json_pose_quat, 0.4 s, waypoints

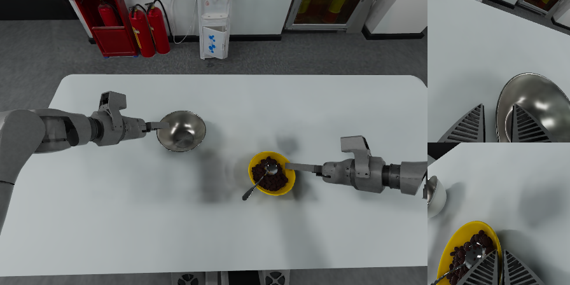R 543 -173 38, 38 64 -67, 20 -76 -61, 5. L 693 259 55, 49 -48 -73, -17 -87 46, 38. Camera 303 98 642, 48 -3 -88, -3 -100 2
{"right": {"position": [0.543, -0.173, 0.038], "rotation": [0.342, -0.913, -0.028, -0.219], "gripper": 0.005}, "left": {"position": [0.693, 0.259, 0.055], "rotation": [0.252, 0.929, -0.016, 0.270], "gripper": 0.038}}

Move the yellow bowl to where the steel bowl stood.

{"right": {"position": [0.545, -0.173, 0.039], "rotation": [0.342, -0.913, -0.028, -0.222], "gripper": 0.000}, "left": {"position": [0.693, 0.259, 0.054], "rotation": [0.250, 0.929, -0.016, 0.272], "gripper": 0.040}}
